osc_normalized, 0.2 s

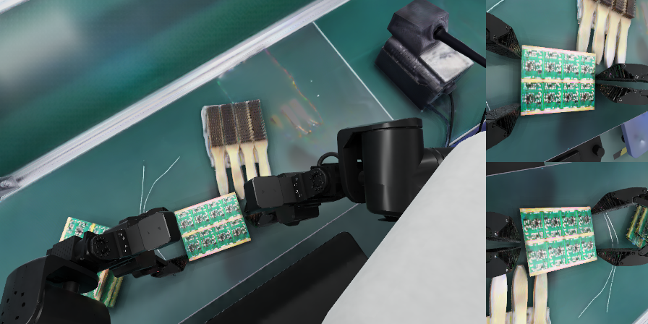R 296 -12 13, 25 47 -85, 93 -37 7, 5. L 328 126 9, -6 -51 -86, -97 24 -7, 63. Camera 172 82 859, 25 -16 -96, -54 -84 0

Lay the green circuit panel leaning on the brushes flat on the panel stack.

[-0.003, 0.034, 0.013, 0.000, 0.000, 0.000, 0.89, -0.012, -0.027, 0.007, 0.000, 0.000, 0.000, -0.38]
